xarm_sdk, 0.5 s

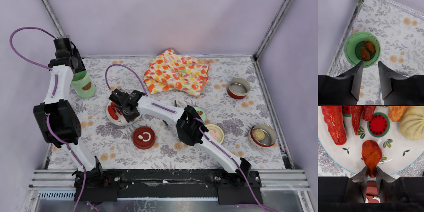R 297 180 38, 34 25 -90, 61 -79 1, 18. L 474 427 221, 72 27 -64, 37 -93 2, 32. Camera -176 19 937, 52 2 -86, 0 -100 -2
right.set_servo_cartesian([297.0, 179.6, 38.0, 179.2, -25.4, 38.2])
right.set_gripper_position(176)
left.set_servo_cartesian([473.7, 427.0, 221.2, 178.0, -49.9, 23.2])
left.set_gripper_position(315)

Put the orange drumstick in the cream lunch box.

right.set_servo_cartesian([296.1, 160.9, 123.5, 183.5, -31.2, 27.9])
right.set_gripper_position(0)
left.set_servo_cartesian([460.2, 399.1, 250.3, 164.1, -61.8, 44.2])
left.set_gripper_position(314)
